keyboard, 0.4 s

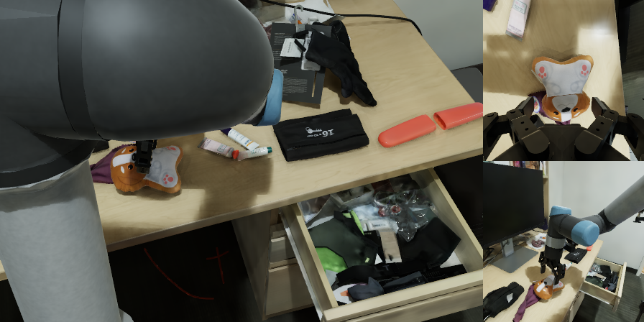R -168 772 653, -19 98 1, -3 0 -100, 85. Camera 851, 0 78 63, 100 0 0

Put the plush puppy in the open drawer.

> a2 f16 s1 q1 l4
